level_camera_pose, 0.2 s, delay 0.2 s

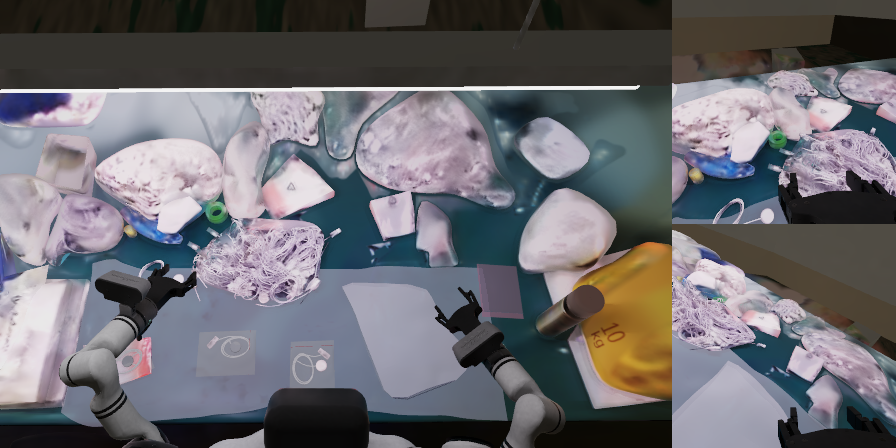R 266 1088 328, -31 51 80, 77 -36 53, 64. L -369 1065 390, 22 60 77, 96 -1 -27, 64. Camera 1283, 0 90 44, 100 0 0
R567772332469551580577464553064 L408766348522560577596499473064

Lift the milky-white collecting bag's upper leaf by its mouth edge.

R564778320462549579560448561064
